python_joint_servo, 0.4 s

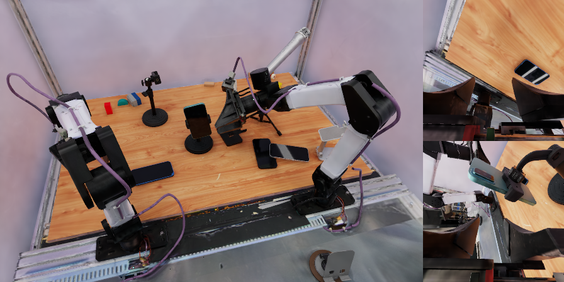R joints 28 83 48 7 -59 38, 225 -11 199, 1 97 -25, 46 -22 -86, 55. L joints 21 71 60 -63 -7 -16, 200 392 137, 20 21 -96, 61 -79 -5, 86. Camera -403 163 779, 69 -16 -70, -23 -97 0
right.servo_j([0.494, 1.443, 0.845, 0.114, -1.024, 0.670])
right.gripper.move(0.055)
left.servo_j([0.361, 1.244, 1.051, -1.106, -0.126, -0.277])
left.gripper.move(0.086)

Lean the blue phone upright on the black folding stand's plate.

right.servo_j([0.693, 1.344, 0.876, -0.243, -0.829, 0.257])
right.gripper.move(0.085)
left.servo_j([0.517, 1.193, 1.110, -1.155, 0.093, 0.270])
left.gripper.move(0.085)
